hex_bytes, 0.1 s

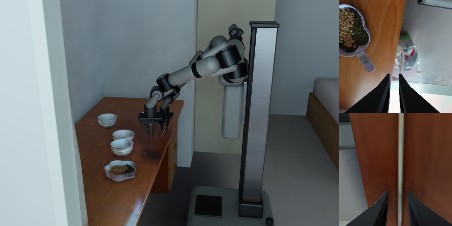R -28 828 2009, 2 100 0, -99 2 16, 24. L -82 636 1468, 0 100 0, 100 0 1, 10. Camera 845, 0 34 94, 100 0 0

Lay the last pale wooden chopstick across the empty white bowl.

7FC802811800800800B63800800800800800800DF8
